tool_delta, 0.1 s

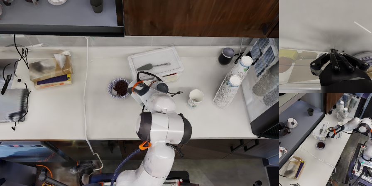R 54 1368 723, -18 87 45, -92 1 -38, 7. Camera 1384, 0 89 45, 100 0 0

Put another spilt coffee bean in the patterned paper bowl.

R503503500499500501493
